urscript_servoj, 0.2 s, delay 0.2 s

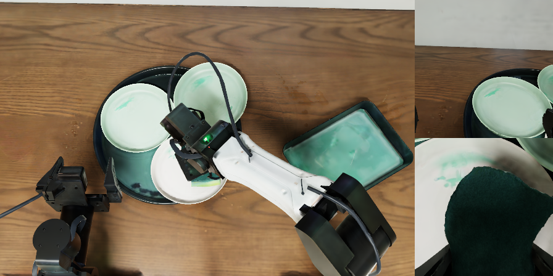R joints 46 109 75 -43 5 18, 286 29 71, 22 11 -97, 49 -87 1, 53. L joints -1 2 2 -8 -1 -1, 242 250 175, 99 1 -14, 1 -100 2, 95. Camera 29 16 901, 35 0 -94, 2 -100 1
servoj([0.8023, 1.8953, 1.3153, -0.7558, 0.0801, 0.3222]) # right
rq_move(113) # right
servoj([-0.0205, 0.0331, 0.0382, -0.1472, -0.0184, -0.0167]) # left
rq_move(1) # left

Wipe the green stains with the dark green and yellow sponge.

servoj([0.8368, 1.9364, 1.4070, -0.7876, 0.0688, 0.3100]) # right
rq_move(222) # right
